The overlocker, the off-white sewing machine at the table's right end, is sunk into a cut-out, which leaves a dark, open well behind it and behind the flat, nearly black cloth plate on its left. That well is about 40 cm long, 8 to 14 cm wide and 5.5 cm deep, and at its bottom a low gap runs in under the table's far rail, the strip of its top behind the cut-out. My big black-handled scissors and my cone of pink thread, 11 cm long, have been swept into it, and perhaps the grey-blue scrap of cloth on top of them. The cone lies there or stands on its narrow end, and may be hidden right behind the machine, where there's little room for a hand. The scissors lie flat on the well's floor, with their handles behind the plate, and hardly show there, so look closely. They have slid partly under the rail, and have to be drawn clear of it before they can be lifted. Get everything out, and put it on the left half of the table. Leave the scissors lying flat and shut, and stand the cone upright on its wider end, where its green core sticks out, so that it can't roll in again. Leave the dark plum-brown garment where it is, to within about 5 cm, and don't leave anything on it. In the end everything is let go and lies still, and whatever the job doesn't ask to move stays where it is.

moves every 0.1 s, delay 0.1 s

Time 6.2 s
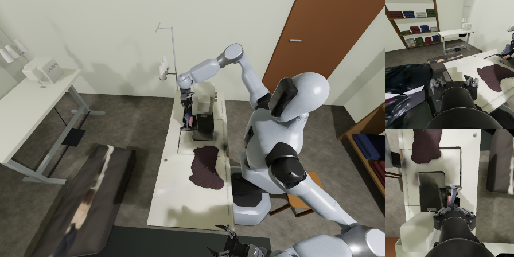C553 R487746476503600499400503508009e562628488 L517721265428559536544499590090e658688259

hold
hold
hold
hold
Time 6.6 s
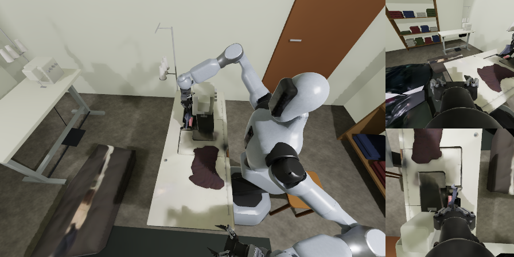C553 R487746477503600499400504508009e562628488 L517721265428559536544499590090e658688259

hold
hold
hold
hold
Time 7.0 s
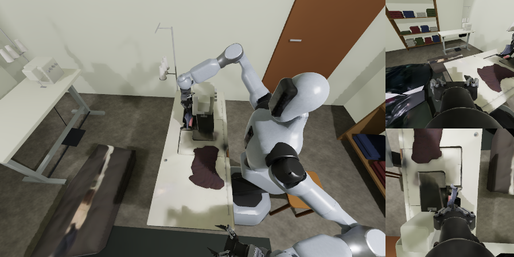C553 R487746477503600499400503508009e562628488 L517721265428559536544499590090e658688259

hold
hold
hold
hold
R497499485498497503492
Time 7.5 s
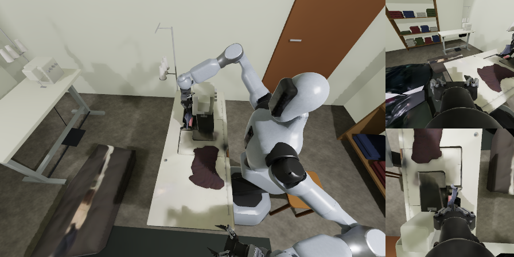C553 R487746477503600499400503508009e562628488 L517721265428559536544499590090e658688259

R494498470497494505492
R495498463496493505492
R498499477497496503492
R498499476497496503492
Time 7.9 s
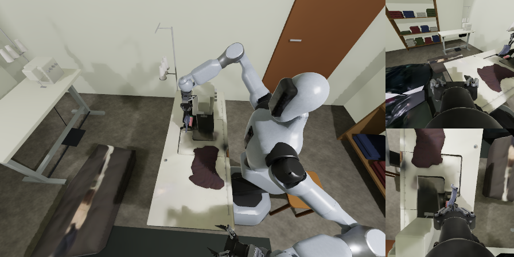C553 R485746466497600496400497500009e563628488 L517721265428559536544499590090e658688259

R495498469496494505492
R495497462496493506492
R497498476497495503492
R498498476497495503492
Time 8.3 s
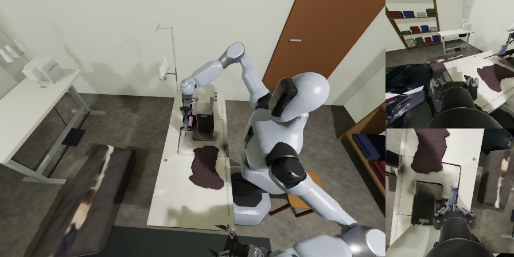C553 R483745454491599491401490492009e563627488 L517721265428559536544499590090e658688259

R495498469497494505492
R496498461496493505492
R498500476497496503492
R498500476497496503492
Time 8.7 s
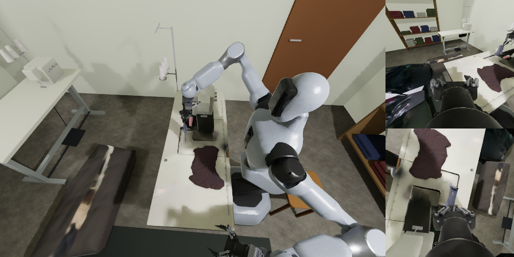C553 R480744443485598486403483485009e562627487 L517721265428559536544499590090e658688259

R496499468497494504492
R496498462496492505492
R499499476497495503492
R499500477497495503492
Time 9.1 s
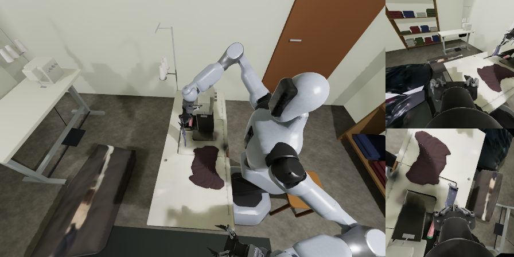C553 R479743431480596481405476478009e560628486 L517721265428559536544499590090e658688259

R495500468497494505492
R496500462496493505492
R499500477498495503492
R499500477498495503492
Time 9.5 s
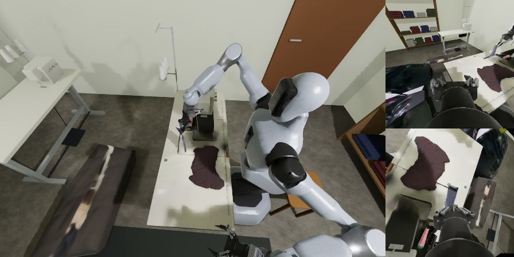C553 R476743420476594475409469472009e558628484 L517721265428559536544499590090e658688259

R496500468497494505492
R497500462496492505492
R500501476497495502492
R498501477497496503492
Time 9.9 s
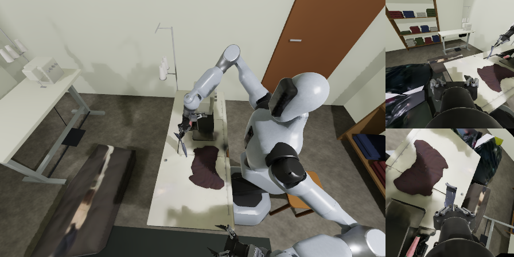C553 R475743408472591469414462466009e554629482 L517721265428559536544499590090e658688259

R496501469497494505492
R498501462497492505492
R499501476497495503492
R499501476497496503492
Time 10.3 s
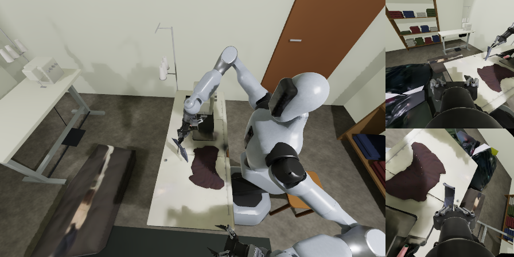C553 R473743396469588463420455461009e550630479 L517721265428559536544499590090e658688259

R497502469497494504492
R498502462497493505492
R499502477498496503492
R499502478497495503492
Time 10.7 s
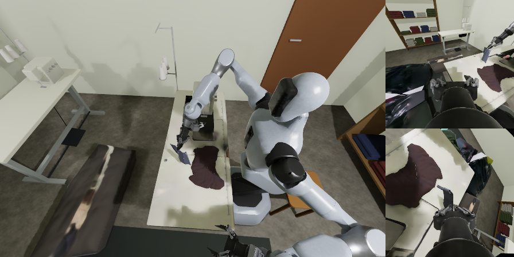C553 R472743384466584458425449457009e545632475 L517721265428559536544499590090e658688259

R496502469496494505492
R497503463496493505492
R499502477498496502492
R498503478498496503492
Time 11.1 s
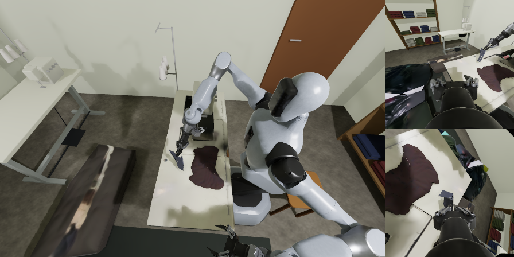C553 R471744373465580451432442454009e540634471 L517721265428559536544499590090e658688259

R496502469497494505492
R498504464497493505492
R498502478498496503492
R498503478497496502492
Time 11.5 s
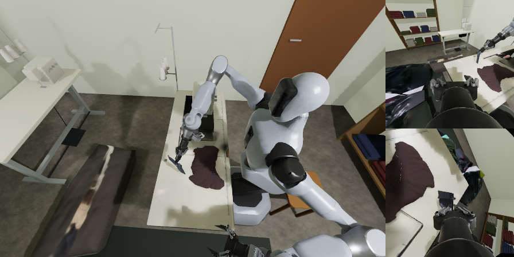C553 R470745361464576446440437451009e535637465 L517721265428559536544499590090e658688259

R495503469496495504492
R497505463496493505492
R498503478498496503492
R498503478498496503492
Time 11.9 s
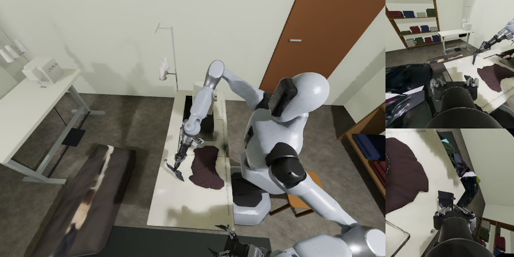C553 R468746350464571440448431450009e530640460 L517721265428559536544499590090e658688259

R496502469497495505492
R498505463496493505492
R498503478497496503492
R496503479498497503492
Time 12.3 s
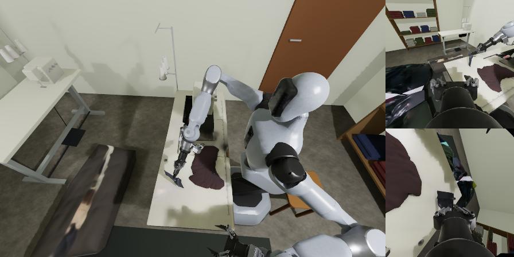C553 R467747338464566434456426449009e526645453 L517721265428559536544499590090e658688259

R495503470497495505492e490520488
R497504463496493505492e488525485
R497503478497496502492
R497505479497496503492
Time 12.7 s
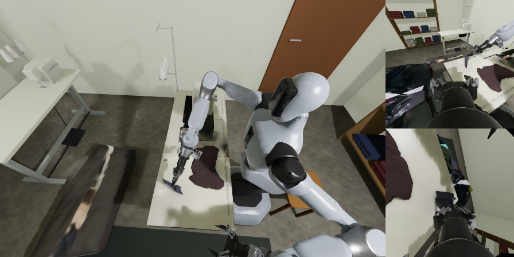C553 R466748326465562429465421449009e522652448 L517721265428559536544499590090e658688259

R496509472496493506492
R500513469497492505492e491529486
R501523490499497502492e496531499
R504530504
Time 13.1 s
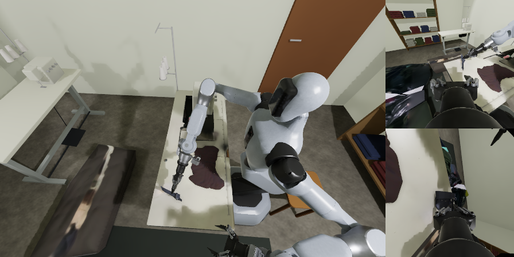C553 R466753317468556424476417449009e520659444 L517721265428559536544499590090e658688259

R505523507
R504520510
R503520512e503520512
R505525514e503523513
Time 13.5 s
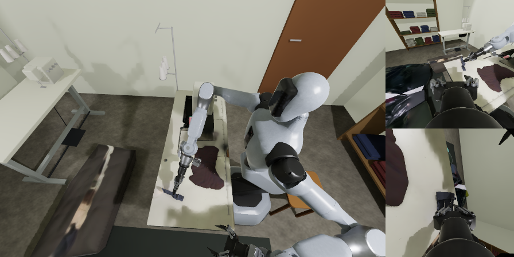C553 R468762320467556424476417449009e519666445 L517721265428559536544499590090e658688259

R503514508
R501509506
R501510507
R502513508
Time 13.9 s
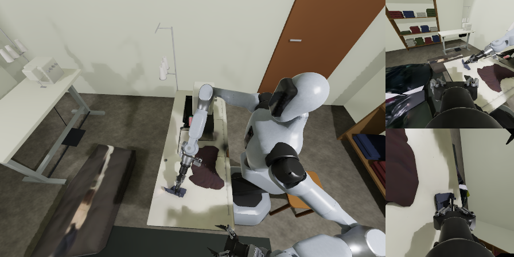C553 R470767323468556424475417450009e520671448 L517721265428559536544499590090e658688259

R501510507
R500508506
R500508505
R500508505
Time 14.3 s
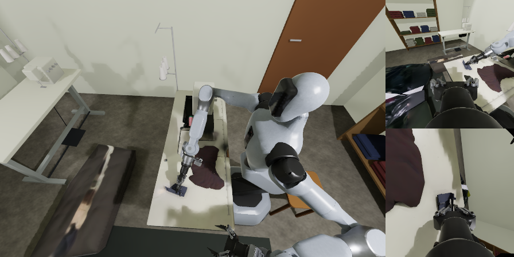C553 R471771324468556424475417450009e520673449 L517721265428559536544499590090e658688259

R500508506
R500506506
R500504504
R499502502
